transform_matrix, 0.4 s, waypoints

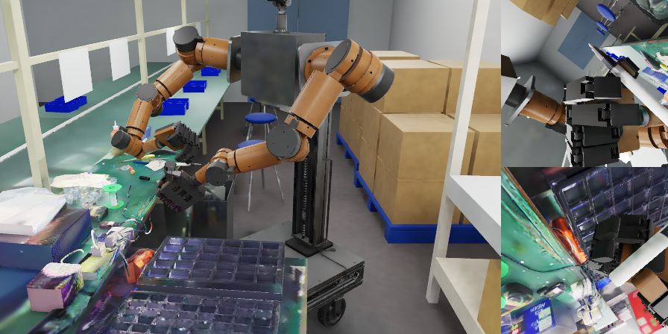R 432 -104 166, 34 62 -71, -19 -69 -70, 8, tips -98 -83 139, -86 -99 141, -51 -99 132, -38 -91 42, -19 -109 34. L 515 -113 138, -42 -84 34, -3 -36 -93, 39, tips -96 77 146, -96 116 150, -71 132 148, -37 91 42, -18 109 35. Base. Camera 1282 1381 766, -58 -74 -34, -78 62 0
right matrix: 0.923 -0.186 0.338 0.432 -0.367 -0.693 0.621 -0.104 0.118 -0.697 -0.708 0.166; gripper: 0.008; thumb: -0.098 -0.083 0.139; index: -0.086 -0.099 0.141; middle: -0.051 -0.099 0.132; ring: -0.038 -0.091 0.042; little: -0.019 -0.109 0.034
left matrix: -0.909 -0.027 -0.416 0.515 0.397 -0.364 -0.843 -0.113 -0.128 -0.931 0.341 0.138; gripper: 0.039; thumb: -0.096 0.077 0.146; index: -0.096 0.116 0.150; middle: -0.071 0.132 0.148; ring: -0.037 0.091 0.042; little: -0.018 0.109 0.035
base: 0.000 0.000 0.000

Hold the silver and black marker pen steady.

right matrix: 0.923 -0.186 0.338 0.432 -0.366 -0.694 0.620 -0.104 0.119 -0.696 -0.708 0.166; gripper: 0.007; thumb: -0.098 -0.084 0.138; index: -0.086 -0.100 0.141; middle: -0.051 -0.098 0.132
left matrix: -0.905 -0.022 -0.426 0.495 0.403 -0.370 -0.837 -0.149 -0.139 -0.929 0.343 0.154; gripper: 0.038; index: -0.096 0.115 0.150; little: -0.019 0.109 0.034
base: 0.000 0.000 0.001
